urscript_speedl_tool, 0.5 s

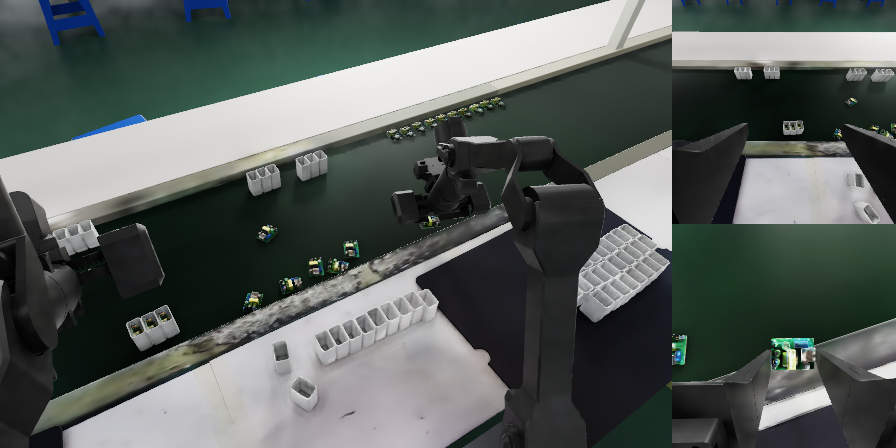R 198 637 634, -8 93 35, 98 1 19, 39. L -280 358 268, -37 64 67, 88 1 48, 86. Camera 689, 0 72 70, 100 0 0

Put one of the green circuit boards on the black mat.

speedl(in_tool([-0.138, 0.076, -0.048, -0.42, -0.07, 0.98]), a=5) # right
rq_move(152) # right
speedl(in_tool([0.000, 0.000, 0.000, 0.00, 0.00, 0.00]), a=5) # left
rq_move(1) # left
